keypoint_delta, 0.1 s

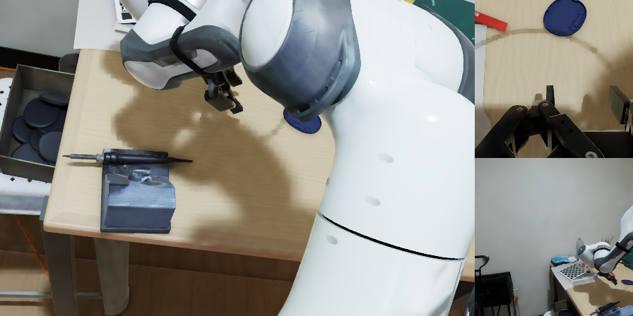R 220 813 664, 67 74 1, 2 -1 -100, 58. Camera 867, 22 82 53, 96 -26 0

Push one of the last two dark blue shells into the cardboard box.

R541490496498501508499503499
